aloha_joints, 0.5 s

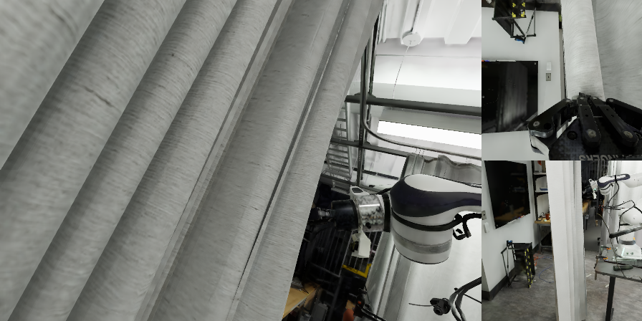R joints 28 -51 -47 -150 7 165 -46, 510 -146 503, 84 26 -47, -28 96 2, 4. Camera 231 449 456, 64 -74 21, -74 -53 41
[0.495, -0.892, -0.822, -2.610, 0.118, 2.876, -0.806, 0.05]

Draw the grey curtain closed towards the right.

[0.564, -0.833, -0.971, -2.466, 0.108, 2.839, -0.880, 0.00]
